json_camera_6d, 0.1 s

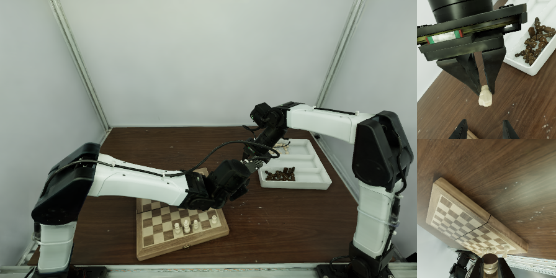R 126 95 711, -52 72 46, 72 66 -22, 16. L 96 111 651, 43 -17 89, 59 79 -13, 34. Camera 656, -1 -78 -63
{"right": {"position": [0.126, 0.095, 0.711], "rotation": [0.463, -0.211, 0.861, 0.715, 0.662, -0.223], "gripper": 0.016}, "left": {"position": [0.096, 0.111, 0.651], "rotation": [0.683, -0.582, -0.441, 0.593, 0.795, -0.131], "gripper": 0.034}}

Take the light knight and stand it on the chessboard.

{"right": {"position": [0.126, 0.094, 0.711], "rotation": [0.463, -0.213, 0.860, 0.716, 0.663, -0.221], "gripper": 0.000}, "left": {"position": [0.103, 0.108, 0.664], "rotation": [0.666, -0.584, -0.464, 0.589, 0.793, -0.154], "gripper": 0.035}}
